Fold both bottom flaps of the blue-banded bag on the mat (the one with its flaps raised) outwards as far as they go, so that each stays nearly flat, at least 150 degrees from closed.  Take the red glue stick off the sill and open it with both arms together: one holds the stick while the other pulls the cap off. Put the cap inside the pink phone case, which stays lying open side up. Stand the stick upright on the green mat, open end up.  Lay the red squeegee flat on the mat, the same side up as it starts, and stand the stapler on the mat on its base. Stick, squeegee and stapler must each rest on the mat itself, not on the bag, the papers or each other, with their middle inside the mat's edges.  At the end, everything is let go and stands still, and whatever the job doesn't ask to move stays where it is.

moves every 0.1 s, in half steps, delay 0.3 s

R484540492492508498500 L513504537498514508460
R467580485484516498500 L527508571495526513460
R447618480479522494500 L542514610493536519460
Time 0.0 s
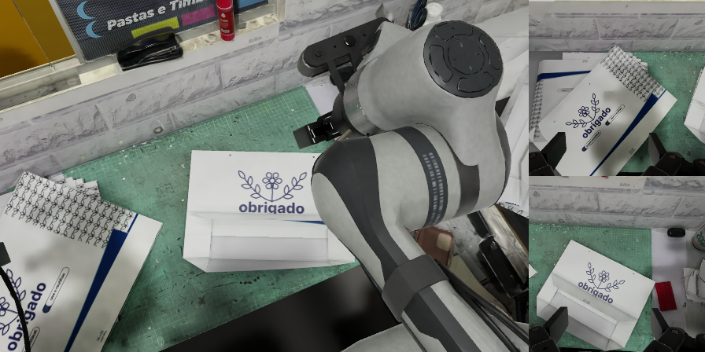C563 R530661351483590540590498543088e577609212 L406660295483589542592499540088e482609168

R443622481478524496500 L541512620493540521470
R440626476478524496500 L542512625493542521479
R442626479478524496500 L540514622492542523489
R442626479476526496500 L540512622492542523500
R440626478476526496500 L543512621492542523500
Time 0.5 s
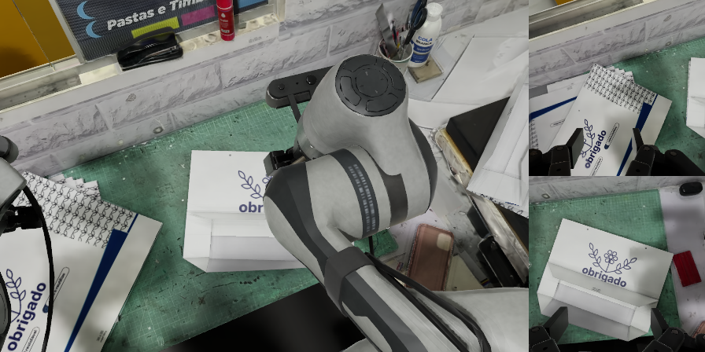C563 R520686346492596526596501527088e571599221 L415663318482589542598515511051e472597179

R443618481478522496500 L540510622492542523500
R445612481480522497500 L540512624492540523500
R460578487486516498500 L542514623493540521500
R473552493490510499500 L542512623492542523500
R490516497496506499500 L542512623492542523500
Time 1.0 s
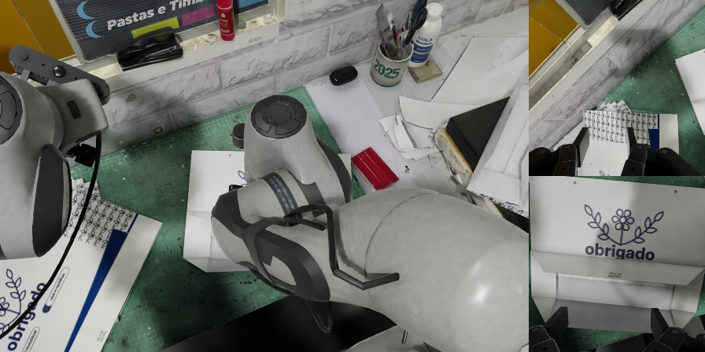C563 R506719339499600506600500504088e556585250 L427666349480588544589535470044e461585207

R496504499 L542512623492542523500
L542516623493542521500
L540520622493542521500
L537526611494538517500
L534530600492534514500
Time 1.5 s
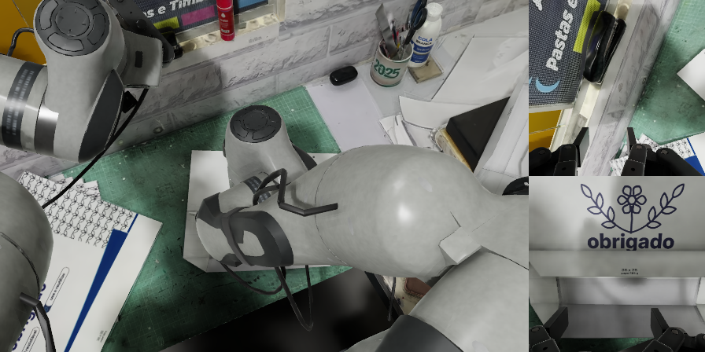C563 R501728337500600500600500497088e549583265 L439670381480587546561548437044e454585236

L521522570495524511500
L516514548497514505500
L508504519499506504500
L501502504
hold
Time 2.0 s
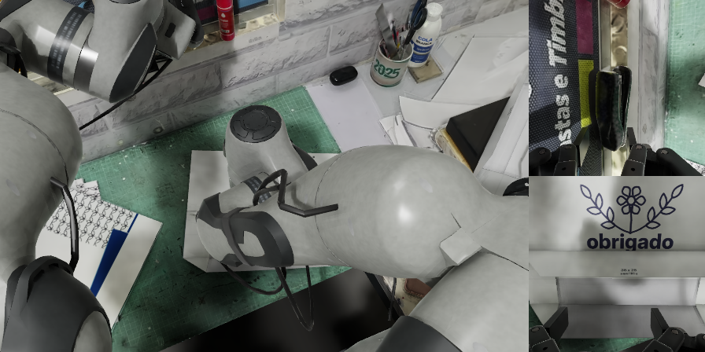C563 R501728337500600500600500497088e549583265 L448677406482587547533550420044e450593259

hold
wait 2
R502534501 L497518503500502500500
R502568499500498500500 L494536509
R502598499 L495546511500504500500
R500598500501498502500 L495542511
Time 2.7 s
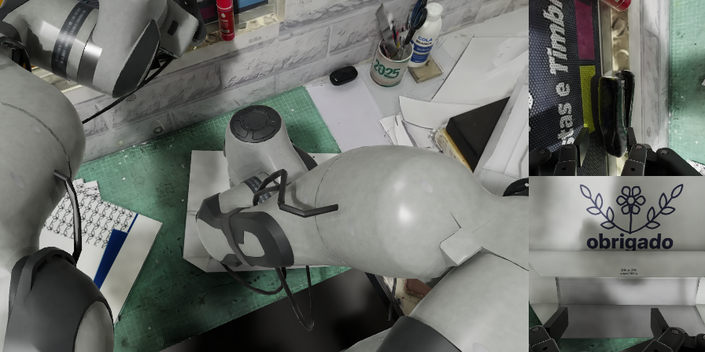C563 R502729337501600500600499497088e548584267 L448678407482587547531550419044e450594262

R499574502 L499528504
R499556502502498501500 L499524502
R500512516 L502518494
R499484527 L503512490
R498468532 L504508486
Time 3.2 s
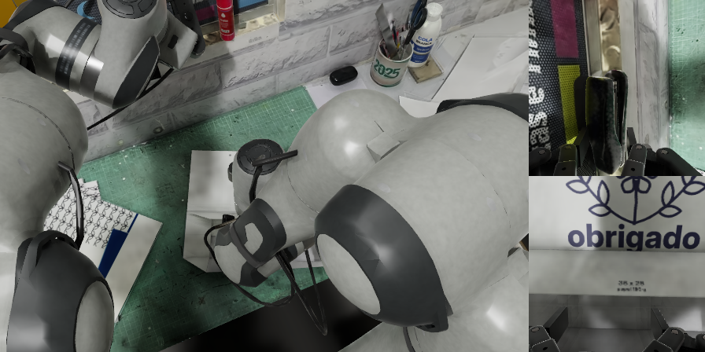C563 R502750336500600500600500499088e541587288 L447686409483586547529550419044e449596265

R501472529 L506508485
R499480535 L504494493
R500480541 L501478498
R501490552 L496480509
R501502558 L493490519
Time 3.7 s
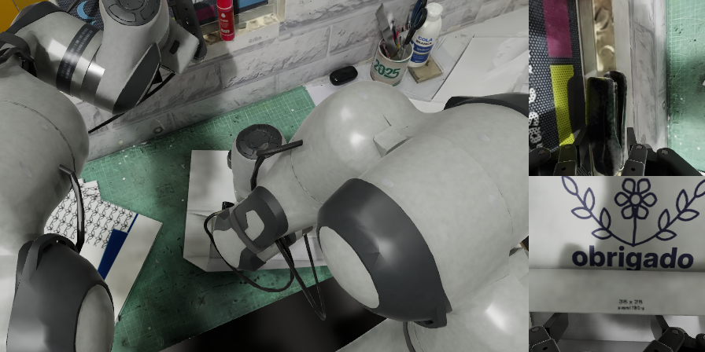C563 R502746343500600501600500499088e541587289 L448687407483586548529551419045e449596264

R500520556 L496516515
R499528549 L500528508
R498528532 L501528502
R500526523 L499524502
R500522508 L499514502
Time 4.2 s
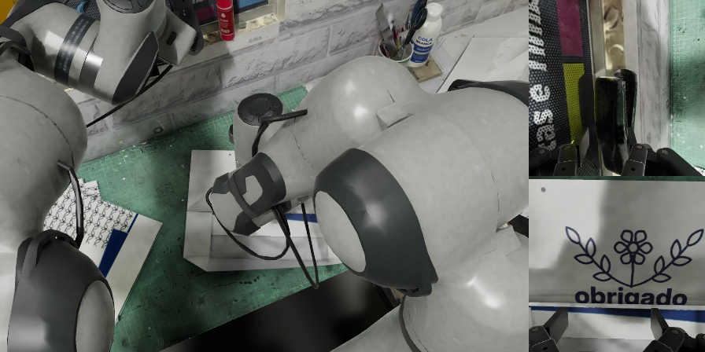C563 R502746356500600500600500499088e541589295 L447686409483587547529550418045e449597265

R499520504
R498512501 L501496498500500500460
R498512501 L503494495500500500460
R497484481498500501500 L503496495500500500460
R498456460 L503502497501500498466
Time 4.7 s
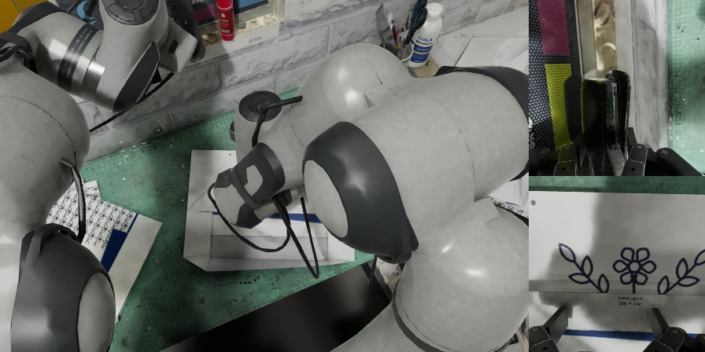C563 R503750360500600500600500500088e540592300 L447690409483587547529550418043e449598267

R500456413487500501500 L508486484501500498466
R502478383477500500500 L514470469500500500466
R497508385475500502500 L520480423494494498490
R497508408479500503500 L518502391487486495490
R499502434485500500500 L502562403489488495490
